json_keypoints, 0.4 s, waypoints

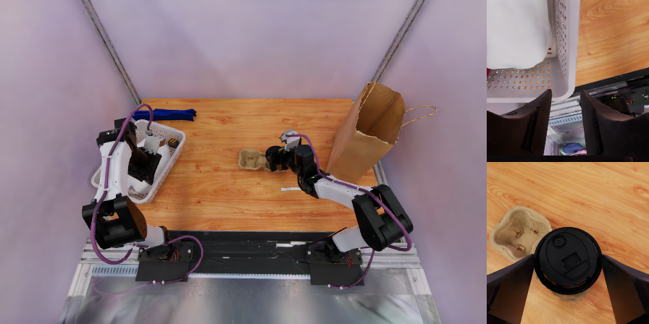R 361 -115 119, 82 44 -36, 47 -88 0, 86. L 222 372 163, 15 -6 -99, -35 -94 1, 36. Camera -172 12 954, 51 1 -86, 1 -100 -1
{"right": {"points": [262.8, -168.2, 162.3, 336.4, -68.8, 118.9, 386.5, -162.0, 119.2]}, "left": {"points": [203.6, 380.0, 280.9, 212.2, 346.4, 162.7, 231.5, 398.5, 162.4]}}

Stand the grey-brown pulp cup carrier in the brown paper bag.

{"right": {"points": [292.7, -160.5, 209.6, 346.0, -59.8, 149.5, 406.1, -131.4, 155.9]}, "left": {"points": [203.4, 380.0, 280.8, 211.9, 346.0, 162.6, 231.5, 399.1, 162.3]}}
